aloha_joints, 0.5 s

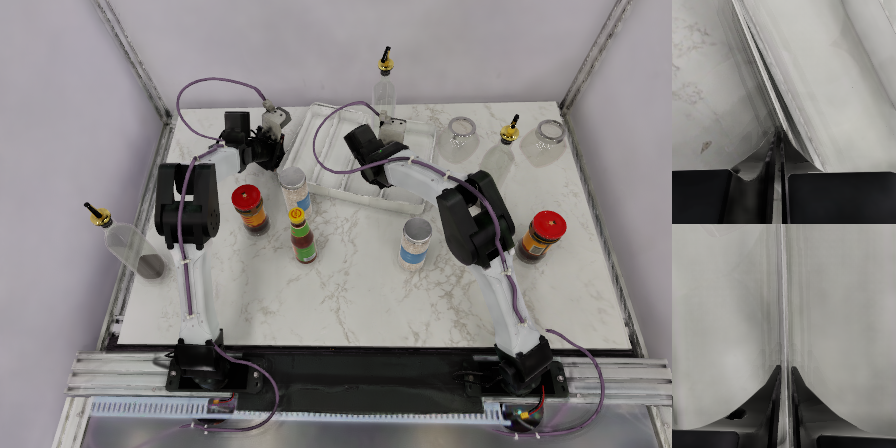R joints 34 134 106 -32 35 41, 488 -64 36, 66 -23 -72, -29 -95 3, 3. L joints -3 133 93 -4 31 23, 564 205 19, 59 -55 -59, -65 -76 6, 0. Camera -174 0 949, 49 6 -87, 2 -100 -5
[-0.047, 2.325, 1.618, -0.062, 0.546, 0.402, 0.00, 0.588, 2.338, 1.844, -0.557, 0.604, 0.721, 0.03]

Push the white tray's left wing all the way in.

[-0.085, 2.316, 1.609, -0.084, 0.595, 0.385, 0.00, 0.597, 2.358, 1.873, -0.560, 0.602, 0.738, 0.00]
